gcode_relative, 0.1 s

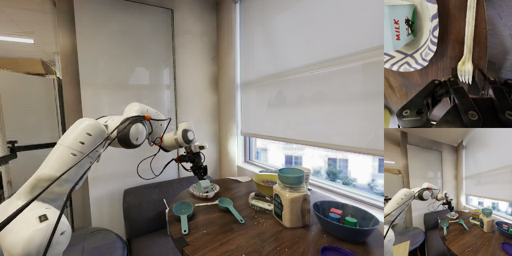R 670 351 26, 24 -19 -95, -15 96 -22, 35. Camera 172 -563 407, 43 90 -8, 90 -43 -2

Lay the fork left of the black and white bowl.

G91 G1 X-2.3 Y0.5 Z13.0 A0.0 B0.0 C0.0 S34.5
